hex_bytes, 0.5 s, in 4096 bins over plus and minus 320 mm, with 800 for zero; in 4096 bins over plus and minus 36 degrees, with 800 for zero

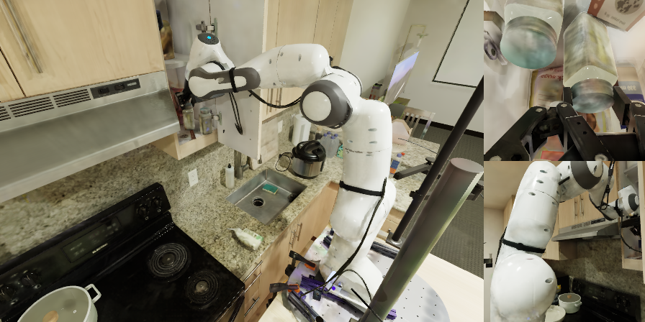R -240 365 989, -39 81 44, -74 1 -67, 45. Camera 1150, 0 56 83, 100 0 0

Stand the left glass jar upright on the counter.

7FF8017FC800800800F20
